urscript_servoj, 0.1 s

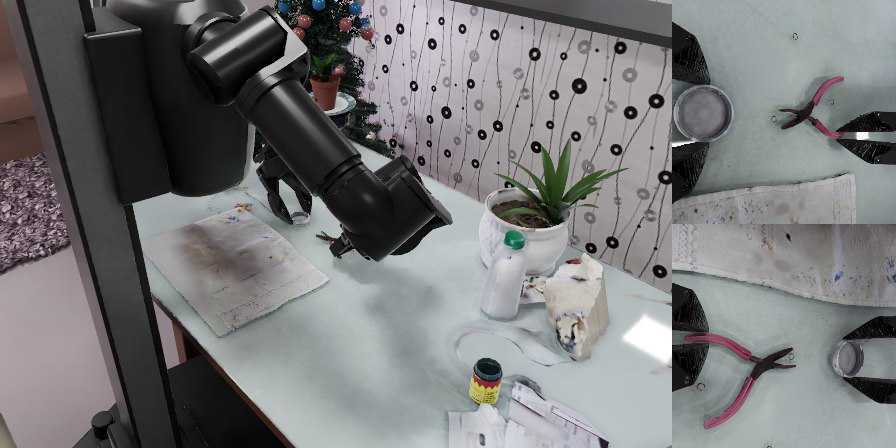R joints -26 -54 64 -116 -9 30 43, 282 -67 21, -5 58 -81, 100 8 0, 9. L joints 8 47 -24 -108 -1 14 -54, 294 126 12, 5 -70 -71, -100 -8 0, 48. Camera -358 -986 803, 48 70 -53, 82 -57 0
servoj([-0.4609, -0.9347, 1.1168, -2.0239, -0.1587, 0.5202, 0.7457]) # right
rq_move(231) # right
servoj([0.1389, 0.8118, -0.4129, -1.8846, -0.0260, 0.2404, -0.9455]) # left
rq_move(122) # left

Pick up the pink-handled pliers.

servoj([-0.4614, -0.9299, 1.1212, -2.0115, -0.1531, 0.5010, 0.7463]) # right
rq_move(255) # right
rq_move(145) # left
